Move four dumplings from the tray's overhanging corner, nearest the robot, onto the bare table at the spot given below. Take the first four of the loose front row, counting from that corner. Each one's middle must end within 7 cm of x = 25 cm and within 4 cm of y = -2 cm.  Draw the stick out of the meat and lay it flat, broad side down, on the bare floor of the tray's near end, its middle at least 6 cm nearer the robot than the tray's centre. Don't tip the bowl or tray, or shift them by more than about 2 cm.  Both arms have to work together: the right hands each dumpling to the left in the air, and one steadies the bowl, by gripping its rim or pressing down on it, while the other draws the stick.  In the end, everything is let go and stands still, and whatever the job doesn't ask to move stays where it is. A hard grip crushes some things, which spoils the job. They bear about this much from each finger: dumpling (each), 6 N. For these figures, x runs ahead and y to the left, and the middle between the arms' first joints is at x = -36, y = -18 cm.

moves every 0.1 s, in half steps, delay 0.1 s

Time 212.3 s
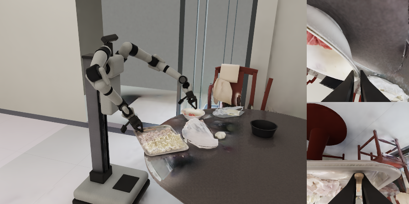C521 R483709659551585516470499595007e420597616 L585699733538581455531535589008e501614780

R500500500500500500513 L500500500500500500524
R500500500500500500509 L499496498498500501515
L501492497
L501494497
L501496497
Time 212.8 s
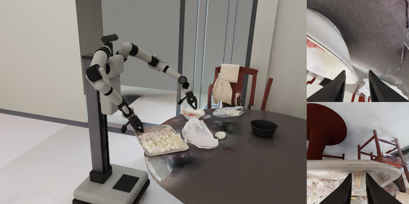C521 R483709659551585516470500595019e419597616 L585700734538581456530535589032e501614781

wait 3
R500490500 L497492503
R500480500 L495484508
R501470502 L490474514
R494464507 L491466523
R493452503 L487456528
R490442502 L482448532
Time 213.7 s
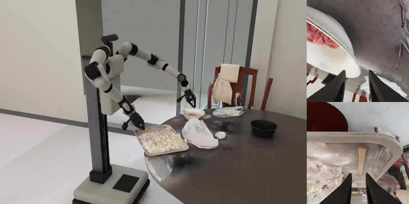C521 R485702658552584515471501596019e417593617 L581694736536581454531536588032e499610785

R493462505 L492462524
R493488503 L504482516
R489502506 L504498505
R489502506
R489504506
